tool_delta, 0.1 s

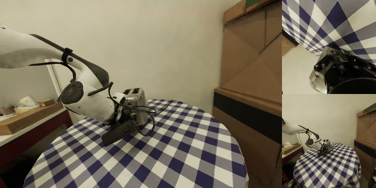R -88 287 468, 30 73 61, -92 38 -1, 25. Camera 336, -4 27 96, 99 14 0

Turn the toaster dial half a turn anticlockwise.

R500500500500500500521
